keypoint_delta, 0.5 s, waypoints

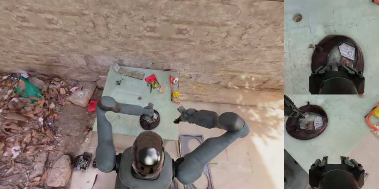R 325 1303 493, -15 97 20, 80 0 60, 39. L 89 1384 560, 8 97 24, 95 0 -32, 17. Camera 1430, 2 86 51, 100 -2 0

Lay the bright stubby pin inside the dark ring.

R500501500503499501495500496 L498514498483500506517500494
